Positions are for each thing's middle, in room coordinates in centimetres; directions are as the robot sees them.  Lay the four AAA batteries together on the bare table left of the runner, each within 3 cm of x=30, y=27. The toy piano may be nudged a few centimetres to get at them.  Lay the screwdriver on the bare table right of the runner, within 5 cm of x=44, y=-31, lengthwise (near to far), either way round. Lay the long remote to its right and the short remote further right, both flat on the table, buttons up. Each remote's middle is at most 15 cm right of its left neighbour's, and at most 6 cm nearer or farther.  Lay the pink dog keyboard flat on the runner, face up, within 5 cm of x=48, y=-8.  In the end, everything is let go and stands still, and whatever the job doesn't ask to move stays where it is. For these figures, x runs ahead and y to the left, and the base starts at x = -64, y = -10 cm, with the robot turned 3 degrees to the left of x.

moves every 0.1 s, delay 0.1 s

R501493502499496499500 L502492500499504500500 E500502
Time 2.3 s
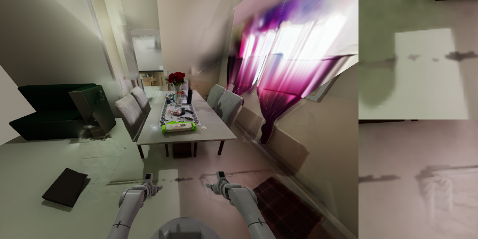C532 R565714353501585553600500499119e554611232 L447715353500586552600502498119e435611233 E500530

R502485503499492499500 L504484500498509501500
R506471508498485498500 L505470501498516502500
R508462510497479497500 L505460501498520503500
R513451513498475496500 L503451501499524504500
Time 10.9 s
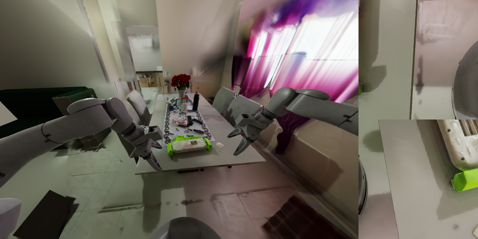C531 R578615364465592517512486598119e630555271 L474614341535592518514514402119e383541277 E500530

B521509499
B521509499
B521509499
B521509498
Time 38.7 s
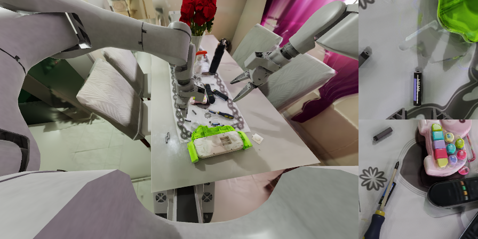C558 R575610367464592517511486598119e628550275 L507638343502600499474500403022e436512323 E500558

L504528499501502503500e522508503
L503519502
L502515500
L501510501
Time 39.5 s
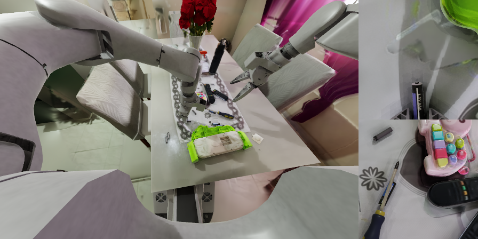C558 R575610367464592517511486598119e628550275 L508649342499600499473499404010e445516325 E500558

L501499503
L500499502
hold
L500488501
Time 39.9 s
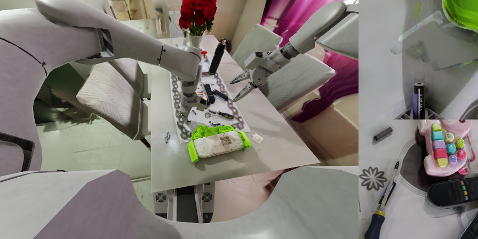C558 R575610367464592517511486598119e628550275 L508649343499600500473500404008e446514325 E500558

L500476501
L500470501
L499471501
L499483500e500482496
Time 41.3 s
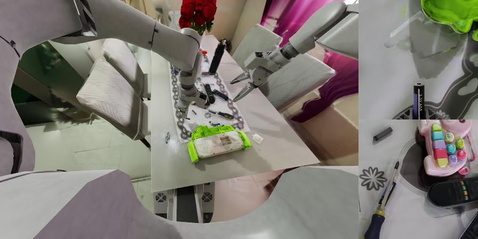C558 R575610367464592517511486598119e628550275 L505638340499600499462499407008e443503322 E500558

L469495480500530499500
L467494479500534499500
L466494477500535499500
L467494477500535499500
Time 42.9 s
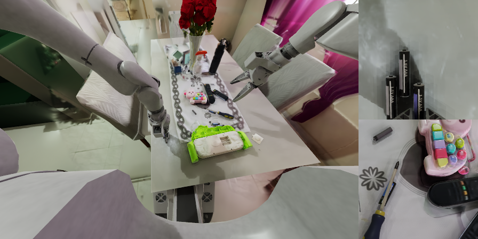C558 R575610367464592517511486598119e628550275 L473648319500600500401500490008e423493314 E500558

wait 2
L500501501500500500507
L500501501500500500507
L500500500500500500505
hold
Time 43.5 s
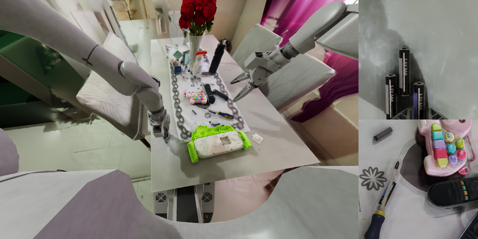C558 R575610367464592517511486598119e628550275 L473649319500600500401500490013e423494314 E500558

hold
hold
L500491500
L500483500
L502470502
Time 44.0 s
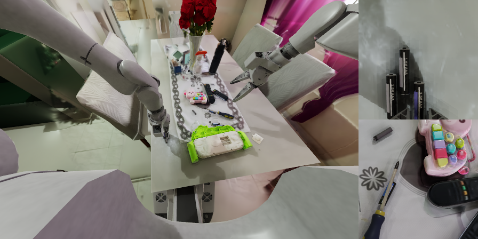C558 R575610367464592517511486598119e628550275 L473647319500600500400500490013e422492313 E500558

L504461503500499500500
L520463518500494500510
L535470530500491500510
L542485539501489501506
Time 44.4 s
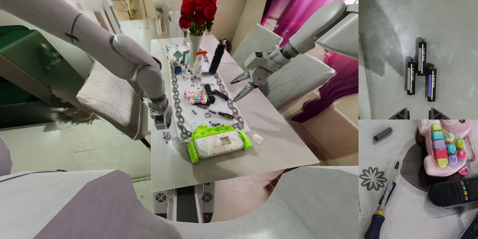C558 R575610367464592517511486598119e628550275 L479633323500600500401500485019e422485310 E500558

L544495539500488501500
L546500539499487501500e535521520
L547500539499487501500e537523519
L546502537499487500500
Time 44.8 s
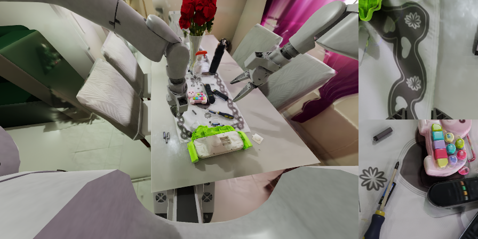C558 R575610367464592517511486598119e628550275 L498629341500600501405500468022e436489316 E500558

L548501537499488500500
L543501533499489501500
L538501528499491501500
L528501519500493500500
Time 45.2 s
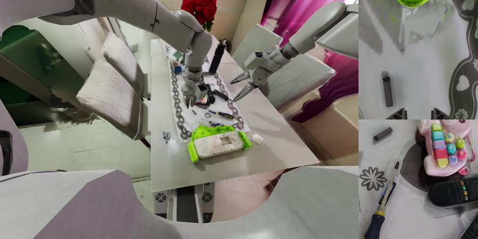C558 R575610367464592517511486598119e628550275 L517628358499600501412500452022e452497320 E500558

L521501512500495500500
L510501504e517501497
L504501500e510497497
L502498500
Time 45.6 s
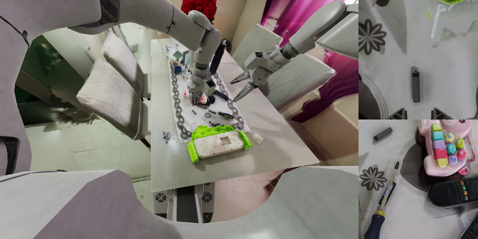C558 R575610367464592517511486598119e628550275 L522629361499600501414499448022e460500321 E500558

L502498500
hold
hold
hold
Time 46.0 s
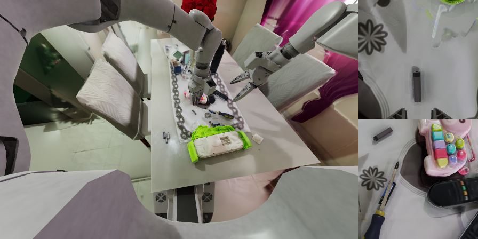C558 R575610367464592517511486598119e628550275 L522628361499600501414499448022e461500320 E500558

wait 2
L503508496
L505516491499499500500
L507529487499498500500
L509538484
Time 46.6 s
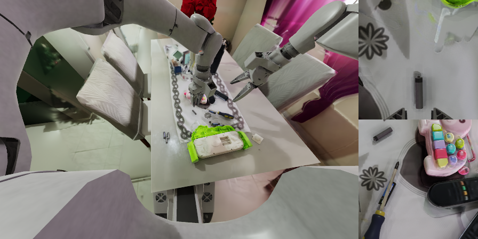C558 R575610367464592517511486598119e628550275 L524632360499600500415500447022e462502321 E500558

L505536488
L502530493
L500522499
L500518499
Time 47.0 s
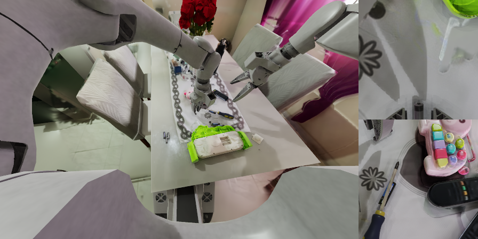C558 R575610367464592517511486598119e628550275 L526645356499600500415499447022e465509322 E500558

L500511500
L500507500
L500504501501499500485
L500502501501499500485
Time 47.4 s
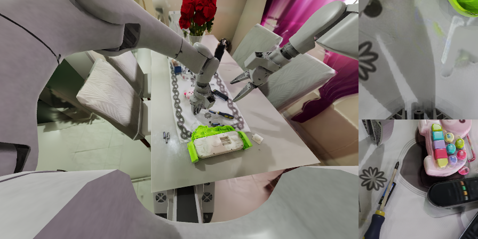C558 R575610367464592517511486598119e628550275 L526648356500600500416500446018e466511322 E500558

L499501500500500500493
hold
Le504498499
Le504498499
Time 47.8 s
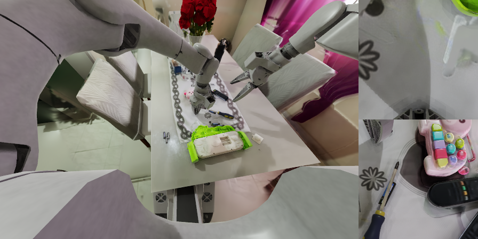C558 R575610367464592517511486598119e628550275 L526648356500600500416500446008e466511322 E500558

L499489500
L499477500
L500470500
L500470501
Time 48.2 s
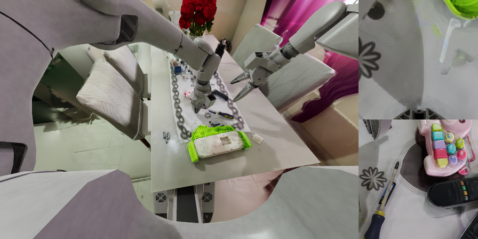C558 R575610367464592517511486598119e628550275 L526642356500600500416500446008e466507321 E500558

L499482501
L499493501
hold
hold
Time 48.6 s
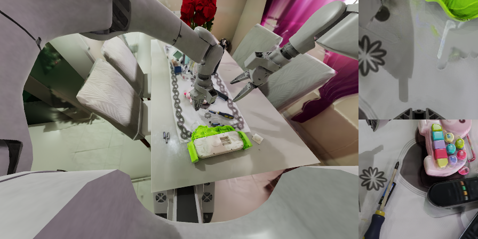C558 R575610367464592517511486598119e628550275 L525637356500600500416500446008e463502321 E500558

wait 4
L493500494500502500500
L486500487500504500500
L473500479500506500500
L465499473501508500500
L456497466501510500500
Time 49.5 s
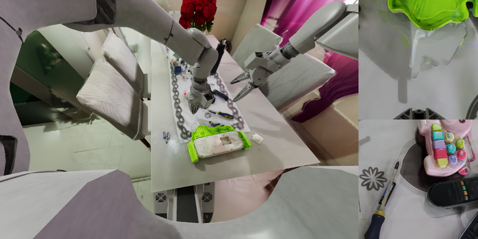C558 R575610367464592517511486598119e628550275 L518638348500600499412499452008e457498320 E500558

L452497462501511500500
L451496460501512500500
L452496459500512499500
L453496458500512499500e456485487
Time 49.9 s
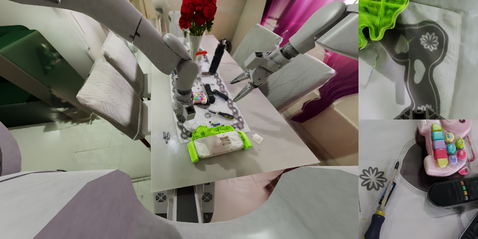C558 R575610367464592517511486598119e628550275 L499638331499600500406499466008e443489317 E500558

L453496457500512499500e457487486
L454497458500511499500
L458496460501511499500
L470506469501508499500
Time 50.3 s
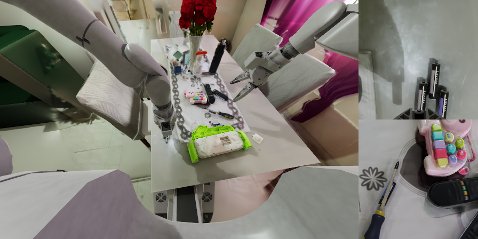C558 R575610367464592517511486598119e628550275 L479637313499600500402499482008e429484312 E500558

L479515479500506499500
L489521490500503499500
L497522495
L500519498
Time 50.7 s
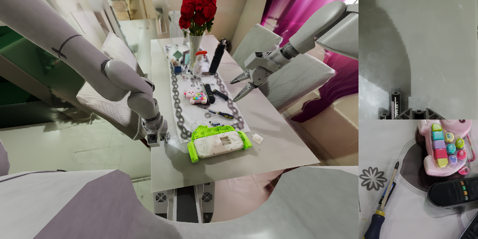C558 R575610367464592517511486598119e628550275 L471643306500600500401500489008e425485311 E500558

L500516500
L500511500
L500507500
L501504501
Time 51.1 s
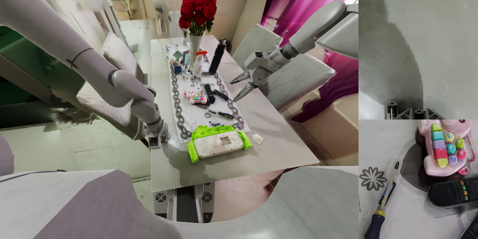C558 R575610367464592517511486598119e628550275 L471648305500600500401500489008e427489314 E500558

L501502502
L501501502
L501501502
L501501502
hold
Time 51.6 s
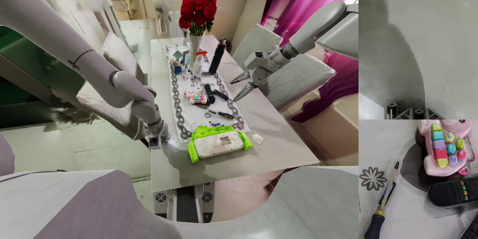C558 R575610367464592517511486598119e628550275 L471648305500600500401500489008e427490314 E500558

hold
hold
hold
R504503494497502497460 L500500500500500500508
R507507488494505494460 L500500500500500500507
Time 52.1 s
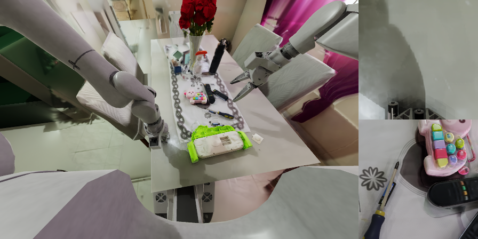C558 R575611366465592516511487599109e628549275 L472649306500600500401500489009e427490314 E500558

R511505486494507491460 L499491500500500500506
R513502486495508490476 L500481500
R513500488496508489485 L499465502
R512499490496508490500 L499455505
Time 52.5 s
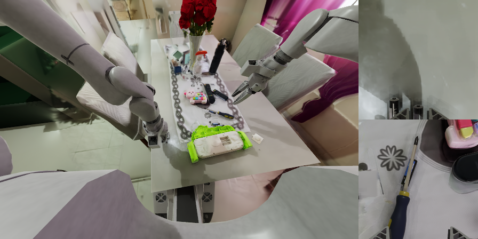C558 R579618357478597507519497598050e629545277 L471644306500600500401500489014e425486311 E500558

R510495493498508490500 L499453518501500500540
R510495493498508489500 L499454528501500500540
R508497493498507491500 L499466530501500500540
R506494499500506492500 L499477524501500500540
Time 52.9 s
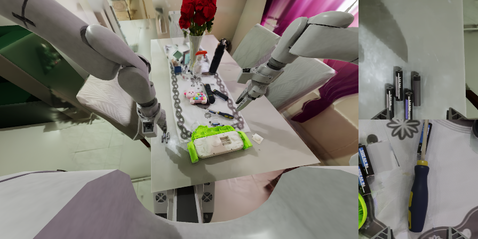C558 R584621349494600501531501595049e628540281 L471626314500600500400500490061e419474300 E500558

R503497500500503496500 L499489512500500500540
R500495503 L500496504500499500540e495501498
R501498502 L500499500500499500527
L500500499500500500513
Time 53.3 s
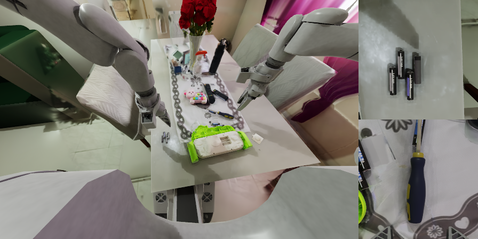C558 R584620349498600501534500594049e628538283 L470623317500600501401500489116e418473298 E500558

hold
hold
hold
hold
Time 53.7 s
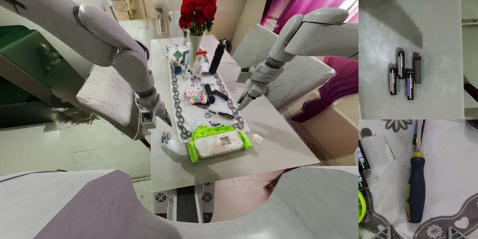C558 R585620349498600501534500594049e627538284 L470623317500600501401500490118e418473298 E500558

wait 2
R496507501499502497500
R491514502497503495500
R488519501497503494500
R488519501497503494500
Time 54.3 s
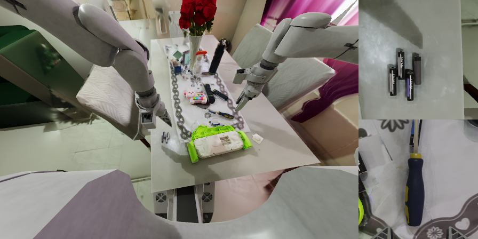C558 R583623350502600499536500593049e625537288 L470623317499600501401499490118e418473298 E500558

R490519500497503494500e483460534
R490511507500503494500e480452535
R493515513502503493500e478467534
R495524513502503493500e477486531
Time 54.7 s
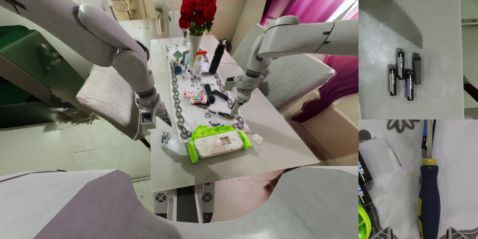C558 R579633347507599493540504592049e619532298 L470623317499600501401499490118e418473298 E500558

R496528510501501495500
R498530502
R498527495
R498521495
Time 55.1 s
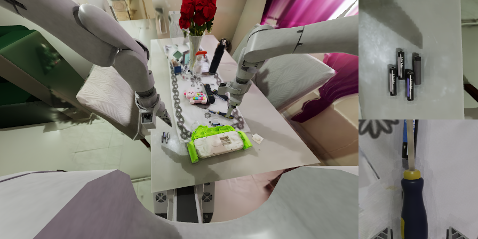C558 R578643351513599495541499591049e614531305 L470623317499600501401499490118e418473298 E500558

R498514496e498494503
R498509496e498489503
R498499506502499501469
R499499502501499500469
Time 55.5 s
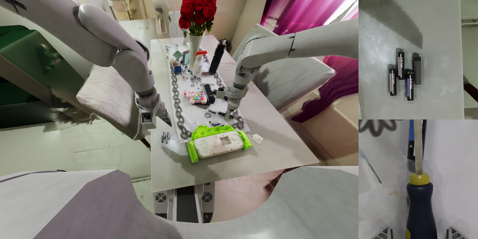C558 R578648350512599494541500591033e613531306 L470623317499600501401499490118e418473298 E500558

R500500499500500500485
R500501498499500500493
R499501498499500500493
R500500499500500500493
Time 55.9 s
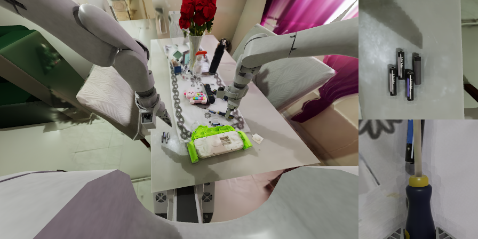C558 R578648350512599494541500591025e613530306 L470623317499600501401499490118e418473298 E500558

R500493499
R500486499
R500476500
R501471499e500471501
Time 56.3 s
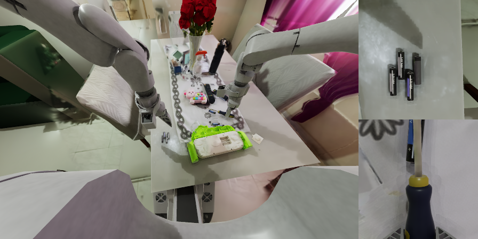C558 R577644350512599494541500591025e613528306 L470623317499600501401499490118e418473298 E500558

R501474501e498470501
R497475510
R498487505
R499496499
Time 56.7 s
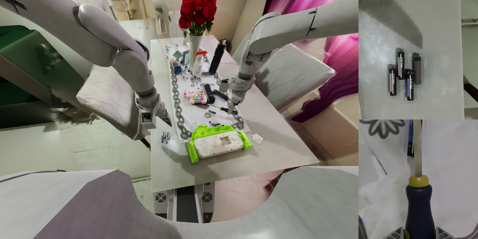C558 R578635351512599495541500591025e613520306 L470623317499600501401499490118e418473298 E500558

R500500498
R501500498
R501500498
hold
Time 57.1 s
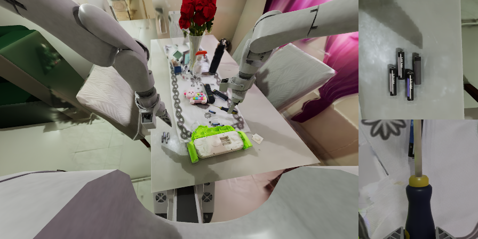C558 R577635350512599495541500591025e613519305 L470623317499600501401499490118e418473298 E500558

hold
R507500498500505500490
R513500498500510500490
R524500498501517501504
R532502496501522501500e514502484
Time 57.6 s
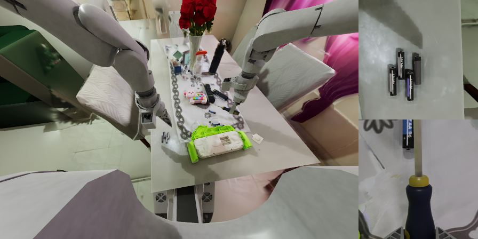C558 R582634349511599493552500585025e616521303 L470623317499600501401499490118e418473298 E500558

R542502494501528501490e515502481
R545498501502531500490
R549499498501533500504
R548501495500532500500
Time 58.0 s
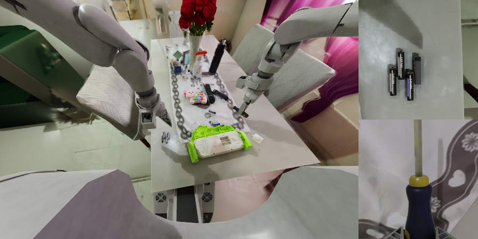C558 R597635347507599490579501561025e621522296 L470623317499600501401499490118e418473298 E500558

R547502493499532500500
R547500495499531499490
R538508499500524498490
R529518500500518498504
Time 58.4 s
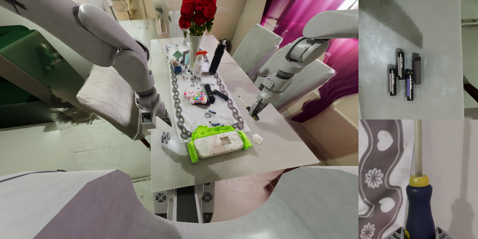C558 R614636344502599487597501522025e624524292 L470623317499600501401499490118e418473298 E500558

R515524500500509499500e498500503
R507525499500503500500e497498505
R499515508502500500490
R503512507
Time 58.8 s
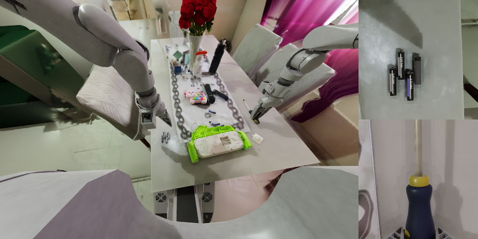C558 R619644343500599486599501510025e624525292 L470623317499600501401499490118e418473298 E500558

R502510501500500499504
R502508499
R502505500e498493503
R502503500e499493503
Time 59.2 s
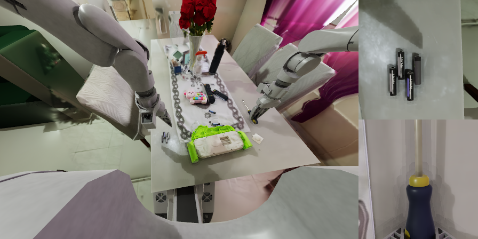C558 R620648342501599485599500510025e623525293 L470623317499600501401499490118e418473298 E500558

R499497508502500500490
R499499504
R499500503501500500504
R500500502
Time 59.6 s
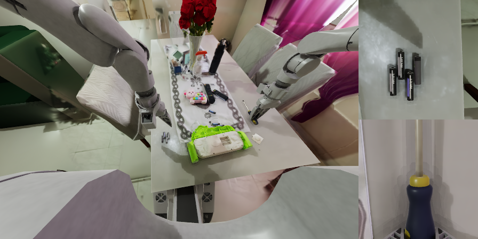C558 R619647344501599486599500510025e623524293 L470623317499600501401499490118e418473298 E500558

hold
hold
hold
R500501501500500500518
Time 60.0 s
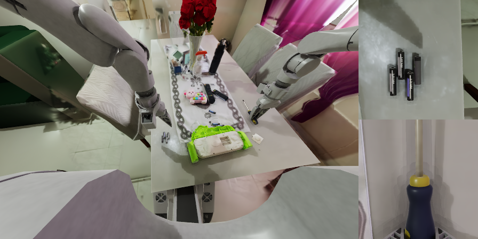C558 R619647344501599487599500510025e623524293 L470623317499600501401499490118e418473298 E500558

R500500501500500500518
R500500500500500500513
hold
hold
